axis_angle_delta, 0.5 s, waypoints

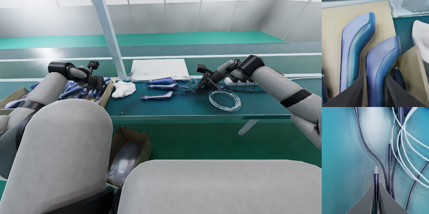R 540 -131 30, 8 62 -78, 99 -13 -1, 5. L 592 412 31, 66 -7 -74, -10 -99 0, 27. Base. Camera 65 59 402, 69 2 -72, 1 -100 -2

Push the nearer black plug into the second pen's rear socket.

right position: 0.0 0.0 0.0; rotation: -0.82 0.49 -0.30 0.1; gripper: 0.0
left position: -0.2 0.3 -1.2; rotation: -0.11 0.97 0.22 0.8; gripper: 2.8
base: 0.0 0.0 0.0
